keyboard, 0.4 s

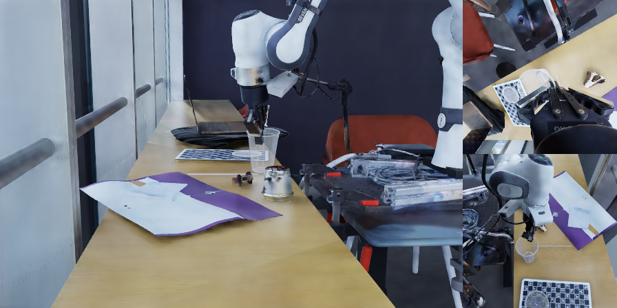R 79 220 1364, 12 96 24, -39 26 -88, 6. Camera 323, 0 19 98, 100 0 0

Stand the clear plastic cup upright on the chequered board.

> w1
